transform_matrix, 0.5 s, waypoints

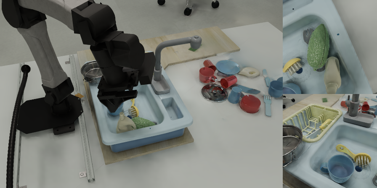R 157 -177 172, 26 -9 -96, -44 -90 -3, 40. Camera 81 -704 701, 21 70 -68, 96 -29 0
matrix: 0.860 -0.440 0.260 0.157 -0.430 -0.898 -0.094 -0.177 0.275 -0.031 -0.961 0.172; gripper: 0.040

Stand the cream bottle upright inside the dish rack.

matrix: 0.827 -0.503 0.251 0.173 -0.483 -0.864 -0.139 -0.188 0.287 -0.007 -0.958 0.132
